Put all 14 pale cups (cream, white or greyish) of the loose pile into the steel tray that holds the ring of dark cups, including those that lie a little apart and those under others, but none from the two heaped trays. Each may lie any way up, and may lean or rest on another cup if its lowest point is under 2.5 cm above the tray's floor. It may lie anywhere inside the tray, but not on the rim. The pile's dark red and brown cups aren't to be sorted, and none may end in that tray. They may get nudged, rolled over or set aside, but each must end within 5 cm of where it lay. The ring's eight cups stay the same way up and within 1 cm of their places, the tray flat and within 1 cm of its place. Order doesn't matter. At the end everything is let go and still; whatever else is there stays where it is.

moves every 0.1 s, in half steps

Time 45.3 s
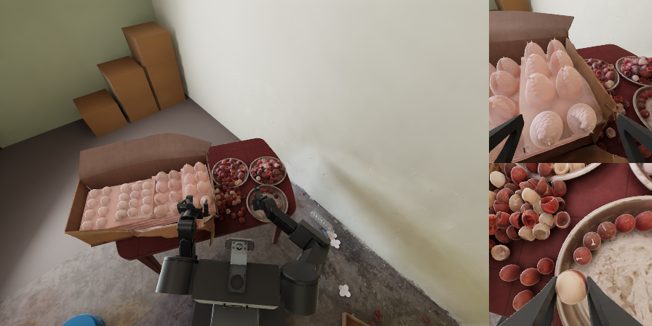C551 R516781403463580547590517540031e594747333 L440730381504536593600500495099e422780297

R557512462498500496500
R563506457
R581508452498500496500
R565514459494500496500
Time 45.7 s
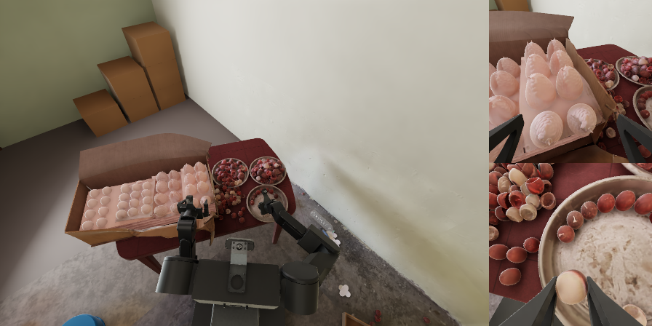C551 R527782398464581546590516541031e602745325 L440730381504536593600500495099e422780297

R551526462496498496500
R544530465
R555540460494502496500
R552538466494502494500
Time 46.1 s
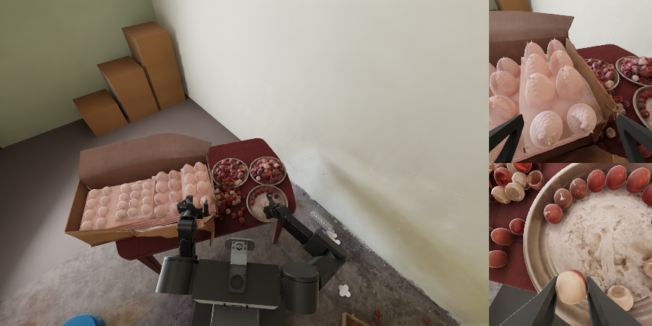C551 R534786393464582545589515543031e608744320 L440730381504536593600500495099e422780297

R534522478
R523524482
R517530485e504512478
R517536485e502514478
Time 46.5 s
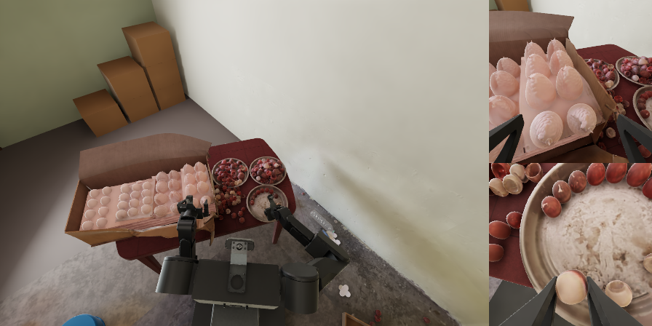C551 R535788391464582545589516544031e609744317 L440730381504536593600500495099e422780297

R517534489
R516532493
R514530493
R511534489
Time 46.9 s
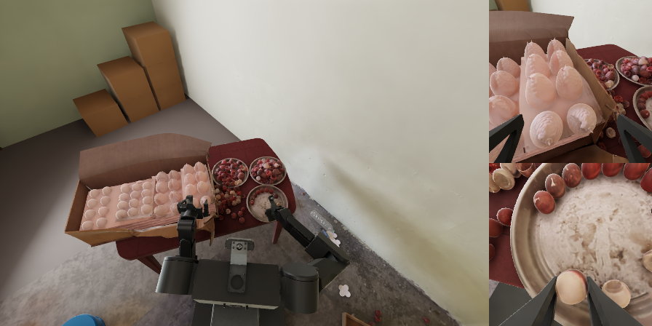C551 R536791392464582545589515543031e609745316 L440730381504536593600500495099e422780297

R509532487
R507524487
R505518490
R503518490
R503518490
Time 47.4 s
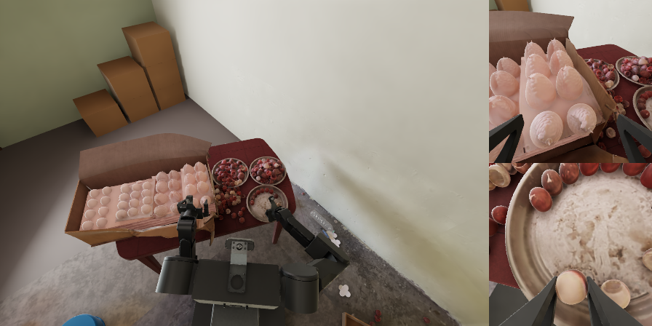C551 R537792392465582545589515543031e609745316 L440730381504536593600500495099e422780297

R503516490
R503514490
R502506496
R502504498
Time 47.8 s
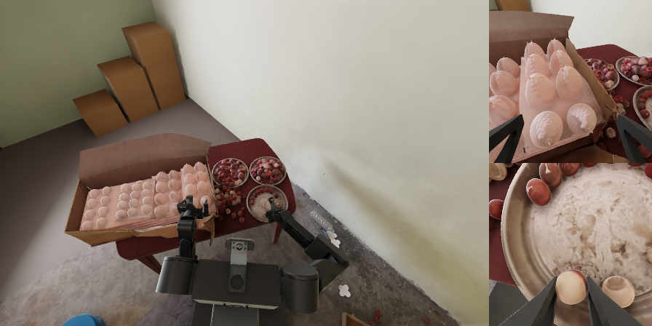C551 R537794390465583544589515542031e609746315 L440730381504536593600500495099e422780297

hold
hold
R502500500500500500514
R500500500500500500511
R500500500500500500506
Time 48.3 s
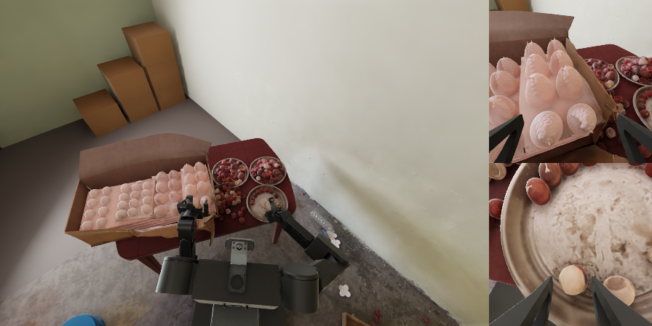C551 R537794390465583544589515542042e609746315 L440730381504536593600500495099e422780297

hold
hold
hold
R506466502
R510432503
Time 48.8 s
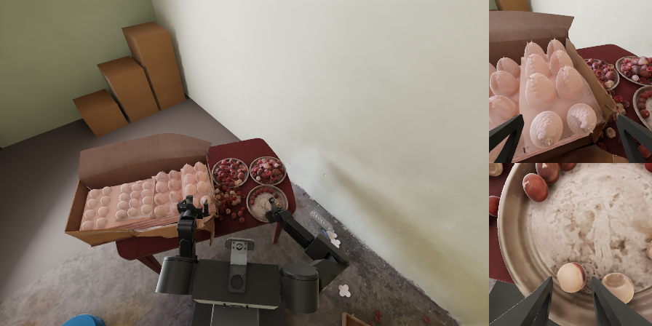C551 R538794389466584542590516541042e608746316 L440730381504536593600500495099e422780297

R479430522506500500500
R453436543510502495500
R431454549508502493500
R432470529506496500500
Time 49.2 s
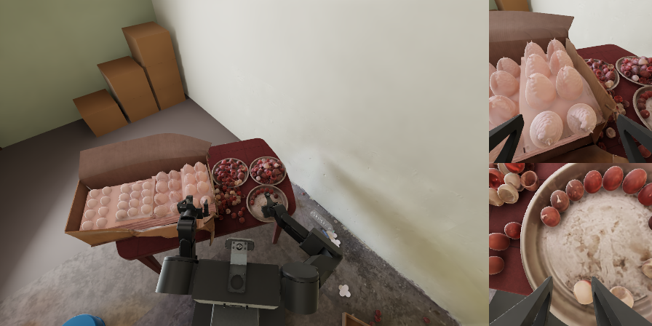C551 R529785395469584545591512540042e603747323 L440730381504536593600500495099e422780297

R446478530506498498500
R459486539503504492500
R431476549506502494500e432510559
R442472536506498498500e449508542
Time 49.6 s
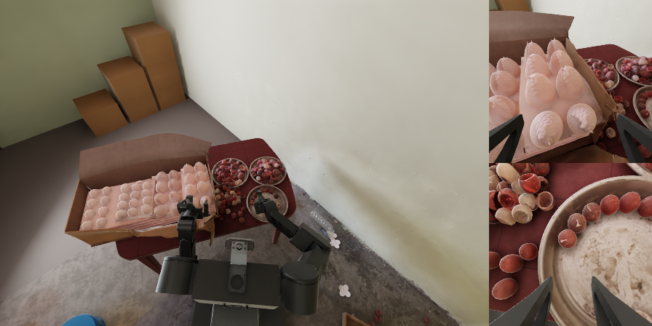C551 R521784400475584547592506538042e594749331 L440730381504536593600500495099e422780297

R452482531502500498500
R459484541503506492500
R436474553505504492500
R442474534
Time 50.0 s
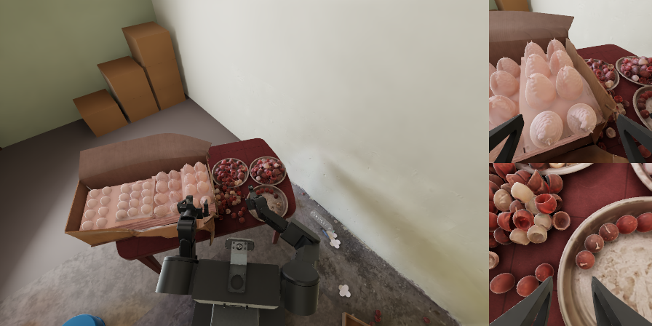C551 R508782406478585548593504537042e582749340 L440730381504536593600500495099e422780297

R454478535504502496500
R459486541503506492500
R435478549505502492500
R446472534506500496500
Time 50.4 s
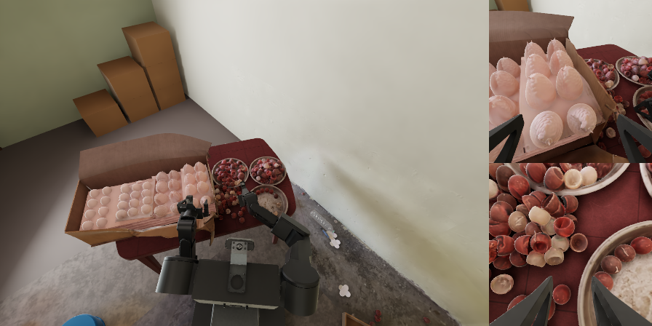C551 R500782411482585549594500534042e572748346 L440730381504536593600500495099e422780297

R458478535504502494500
R459484541503504492500
R445480546503504492500
R448474536506502496500
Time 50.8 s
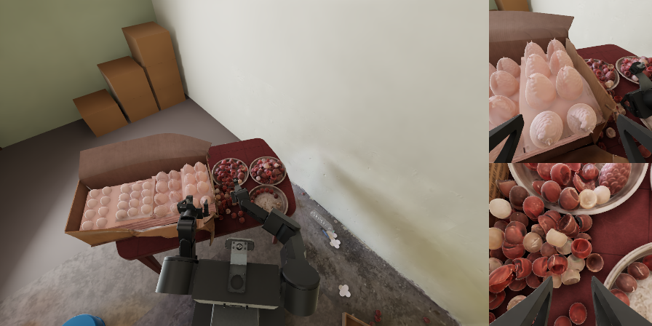C551 R489780417487585550595496532042e559745352 L440730381504536593600500495099e422780297

R468488532504502496500
R484502529502502494500
R484502527504502494500
R482492525
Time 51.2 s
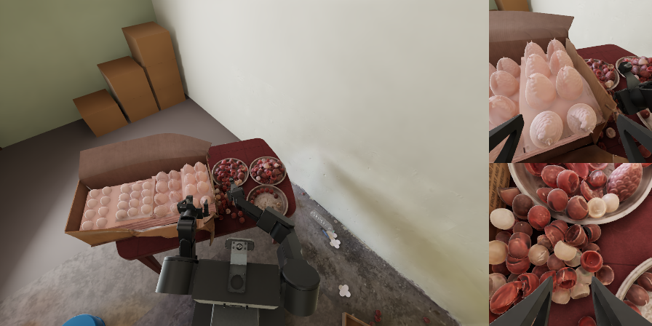C551 R485783420490586551595493531042e553744354 L440730381504536593600500495099e422780297

R483488521
R489488521504502498500
R489488521e483476517
R485486519e481474517
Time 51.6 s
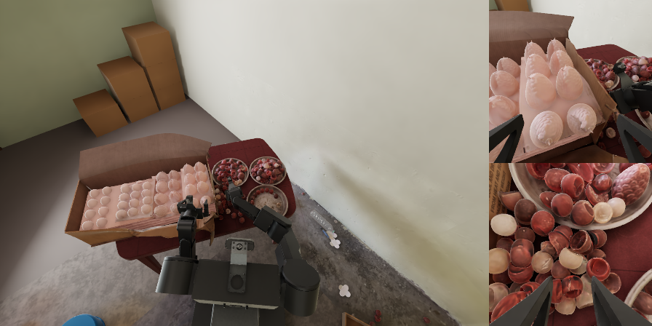C551 R482784422491585551595492530042e549743355 L440730381504536593600500495099e422780297

R487484521504500498500
R489486517
R493486511
R497484510
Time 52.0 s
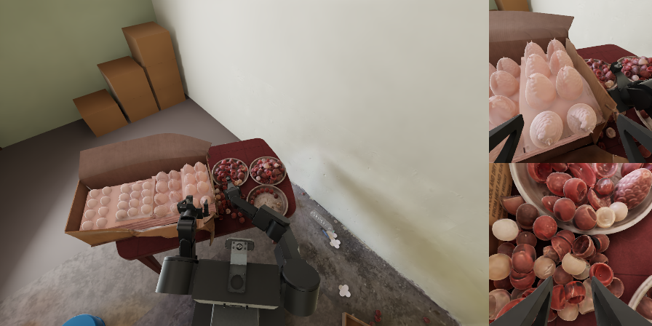C551 R481785423492585552595491530042e547742356 L440730381504536593600500495099e422780297

R499484510
R497484510
R497482508
R497484508
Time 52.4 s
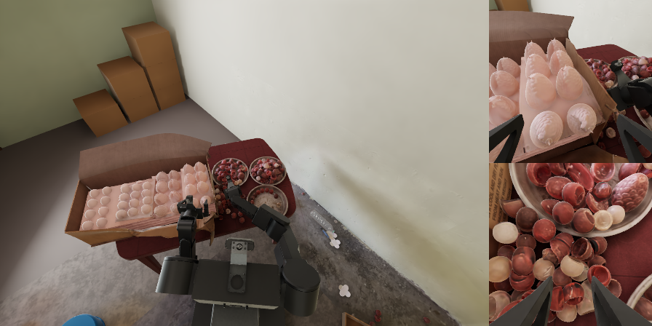C551 R481783424492585553595490530042e547741356 L440730381504536593600500495099e422780297

R496490504
R498496500
R498500498
hold
R500506502498500500495
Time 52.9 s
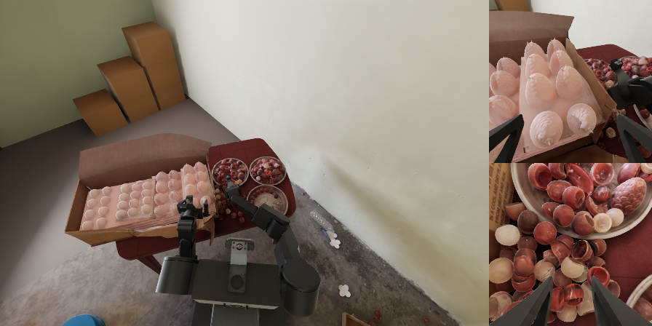C551 R481783425492585553595490530040e547740357 L440730381504536593600500495099e422780297

R500510504498500500495
R502510506
R502512506
R502516506
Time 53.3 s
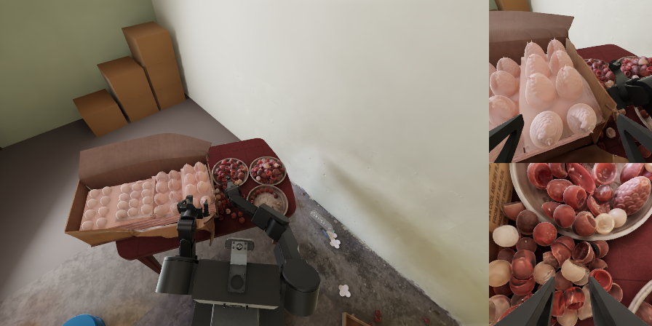C551 R480784426492585553595490530037e546740357 L440730381504536593600500495099e422780297

R502518506
R504520504
R504522504
R504522502
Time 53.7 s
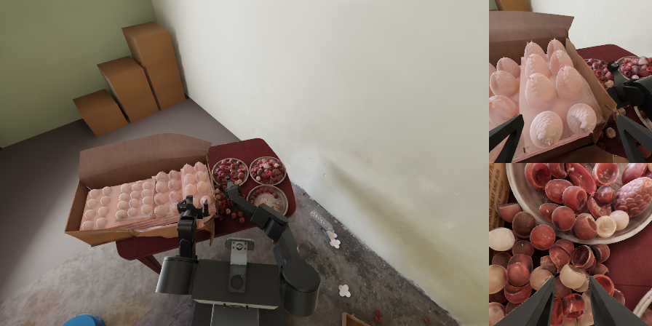C551 R480786427492584553595490531037e545740357 L440730381504536593600500495099e422780297

R504522502
R504522502
R504526500
R504528500
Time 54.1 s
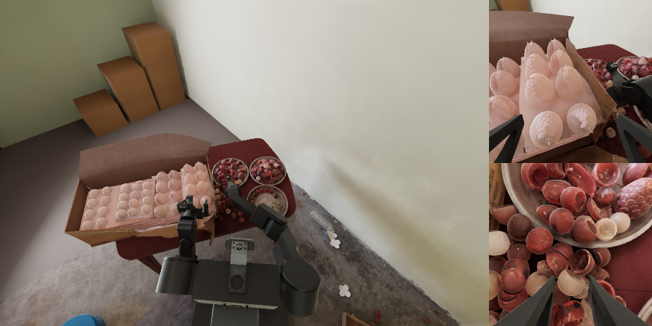C551 R480788429492584554595489531037e544740357 L440730381504536593600500495099e422780297

R502528498e494498500
R504528496e496498500
R508516499
R506506502
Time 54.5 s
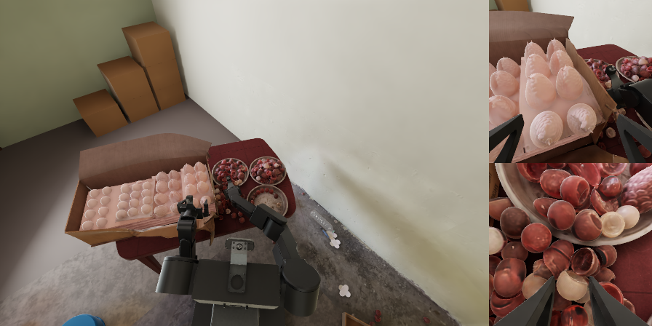C551 R480792428492585552595491530037e543740357 L440730381504536593600500495099e422780297

R502504502
R502504502
hold
hold
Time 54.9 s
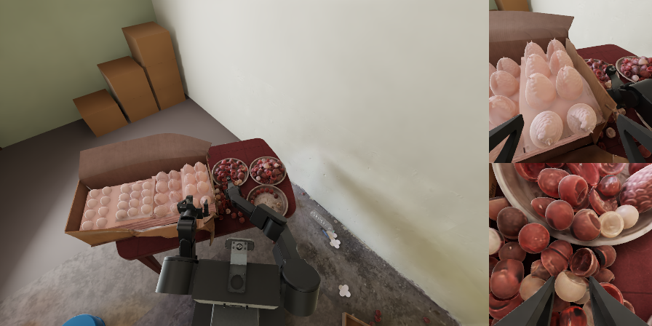C551 R481792429492585552595490530037e543740357 L440730381504536593600500495099e422780297

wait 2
R500500500500500500495
R500500500500500500495
R500500500500500500492
R500500500500500500492
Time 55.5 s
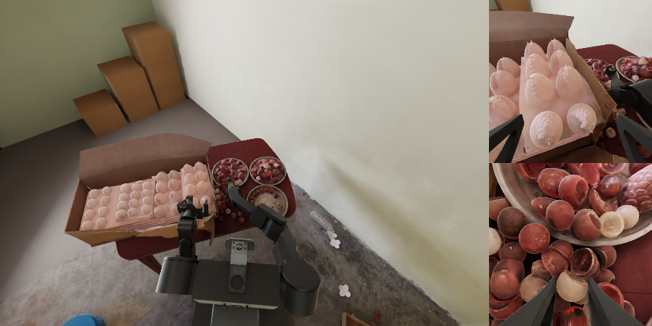C551 R481792429492585552595490530032e543740357 L440730381504536593600500495099e422780297

R500500500500500500492
R500500500500500500495
R500500500500500500506
R500486506
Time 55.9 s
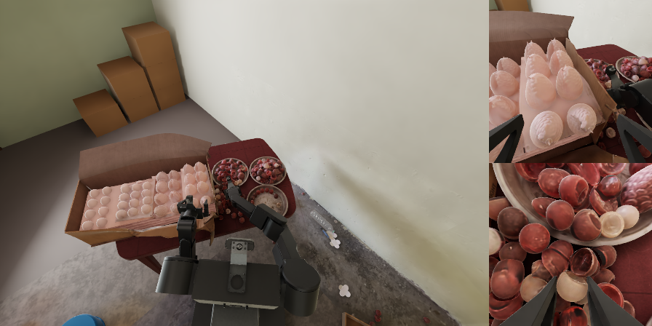C551 R481792429492585552595490530031e543740357 L440730381504536593600500495099e422780297

R503472512
R501454512
R499444510
R524450494
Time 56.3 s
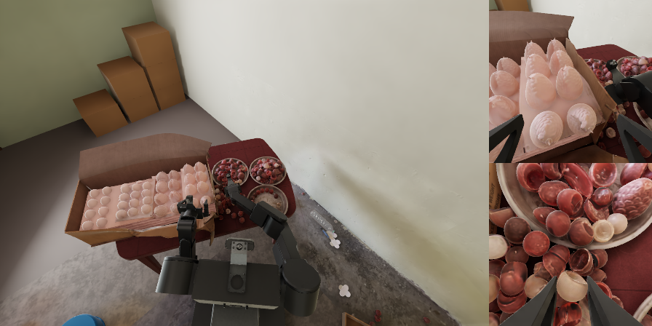C551 R480786429493586551595490530031e545737358 L440730381504536593600500495099e422780297

R553456482502496502500
R575468483502496502500
R587484484500498500500
R576492473
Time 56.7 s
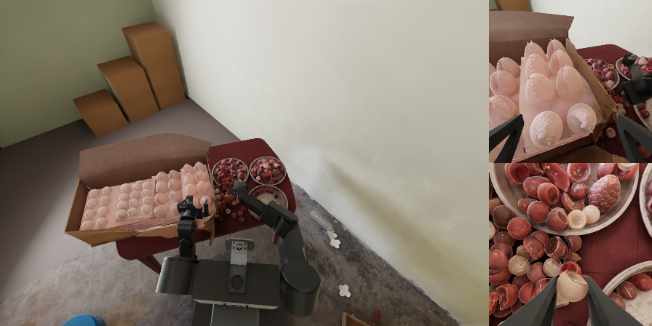C551 R492780426492586551594490532031e558737357 L440730381504536593600500495099e422780297

R570496467498496502500
R573506461496496502500
R577512458494498502500
R577510460494498502500
